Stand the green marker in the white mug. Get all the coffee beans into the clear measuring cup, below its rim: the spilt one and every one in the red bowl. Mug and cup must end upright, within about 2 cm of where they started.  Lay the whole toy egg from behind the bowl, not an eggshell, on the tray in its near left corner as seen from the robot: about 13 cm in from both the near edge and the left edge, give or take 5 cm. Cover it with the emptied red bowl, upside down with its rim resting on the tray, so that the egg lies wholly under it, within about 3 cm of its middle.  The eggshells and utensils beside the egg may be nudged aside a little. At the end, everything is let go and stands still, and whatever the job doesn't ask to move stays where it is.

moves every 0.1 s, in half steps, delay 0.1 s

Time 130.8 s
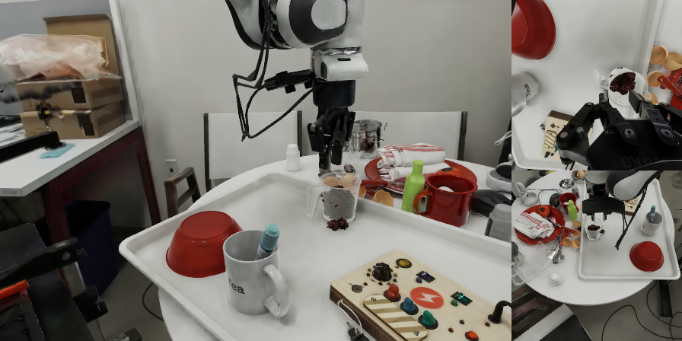C523 R532571410497600499563503577037e458439348

R487492494504442495500
R488492492504444495500
R488492492505444494500
R488492492505442494500
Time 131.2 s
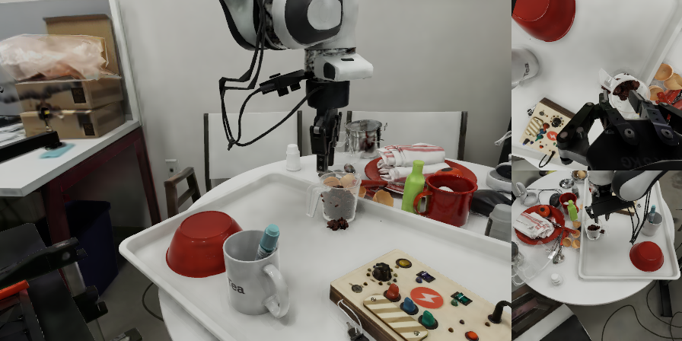C523 R529571409497600498537503593037e459437346

R487492494505442494506
R487492494504442495506
R487490494504442495505
R487490494505442494500
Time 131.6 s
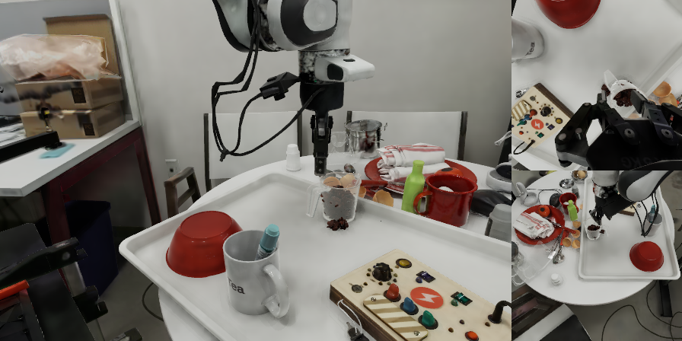C523 R526571408497600498512502599043e459435343

R488490495505442494500
R488490495505442494500
R493500496505442494500
R496512499507442495500
